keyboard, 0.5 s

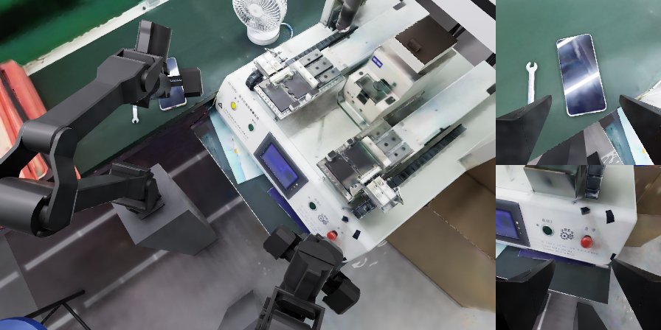R 146 661 30, 45 74 50, 75 -1 -66, 71. L -198 654 408, -5 88 48, 99 0 11, 84. Camera 797, 0 95 31, 100 0 0

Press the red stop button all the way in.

R> d10 f4 w10 x71
